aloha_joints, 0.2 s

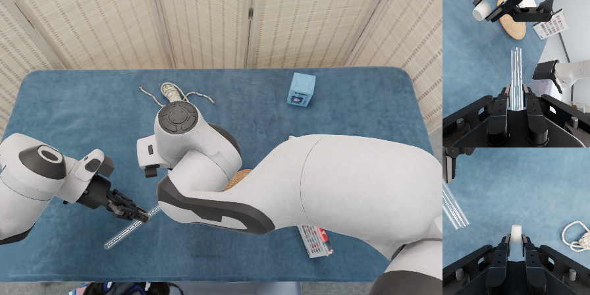R joints -6 33 45 -117 -30 146 -93, 479 144 107, 4 15 -99, 96 25 7, 18. L joints 7 9 11 -143 -43 109 42, 349 220 122, -25 -73 -63, -50 -46 73, 19. Camera 226 0 867, 40 4 -92, 7 -100 -1
[0.130, 0.160, 0.187, -2.496, -0.742, 1.897, 0.731, 0.22, -0.101, 0.580, 0.777, -2.049, -0.518, 2.541, -1.630, 0.21]

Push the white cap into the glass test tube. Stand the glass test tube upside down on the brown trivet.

[0.129, 0.148, 0.187, -2.504, -0.743, 1.901, 0.731, 0.00, -0.270, 0.507, 0.888, -2.184, -0.540, 2.641, -1.890, 0.00]
